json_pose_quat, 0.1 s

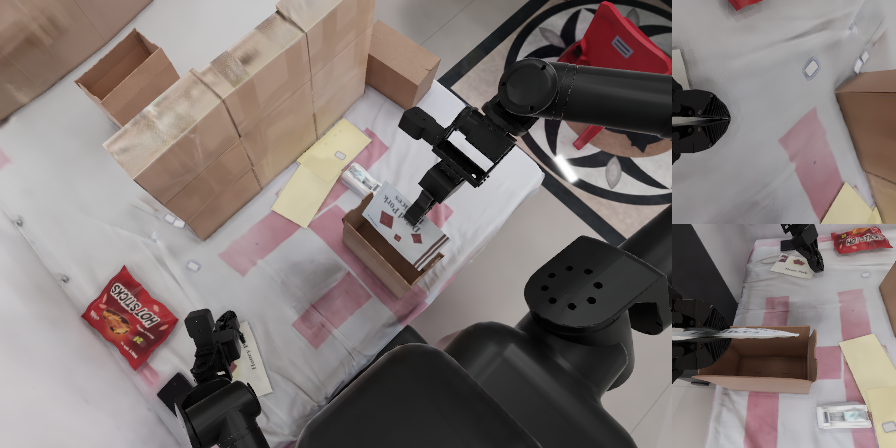R 245 -302 302, -1 47 -88, 1 -88 -47, 4. L 401 124 31, 47 -37 -80, -52 -85 8, 0. Camera 170 -21 1101, 20 -19 -96, -68 -73 0
{"right": {"position": [0.245, -0.302, 0.302], "rotation": [0.242, -0.970, -0.005, 0.002], "gripper": 0.004}, "left": {"position": [0.401, 0.124, 0.031], "rotation": [0.124, 0.916, -0.246, 0.291], "gripper": 0.000}}

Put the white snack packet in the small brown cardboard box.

{"right": {"gripper": 0.000}, "left": {"position": [0.348, 0.190, 0.029], "rotation": [0.082, 0.937, -0.192, 0.280]}}
